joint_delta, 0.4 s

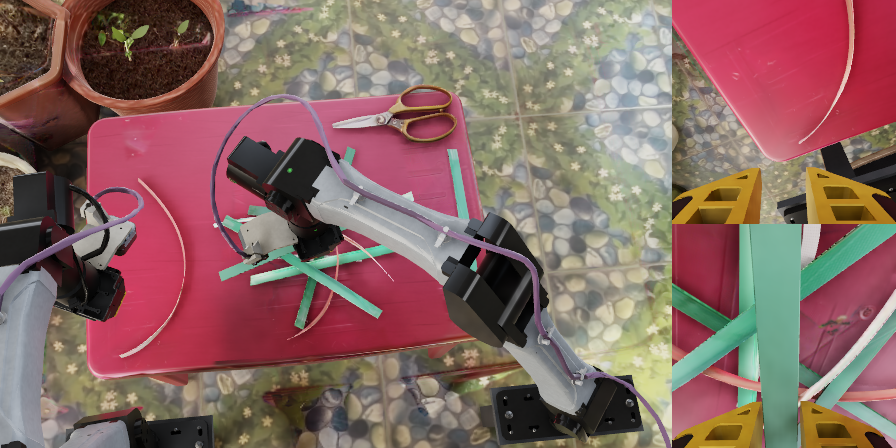R joints 52 132 117 -77 0 -55, 275 35 71, -1 -3 -100, 96 28 -2, 14. L joints 5 75 60 -75 0 29, 201 326 132, 0 0 -100, -42 -91 0, 18. Camera 0 27 1013, 30 -3 -95, -9 -100 0

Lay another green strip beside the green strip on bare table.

R498487491507500504486 L500500500500500500501
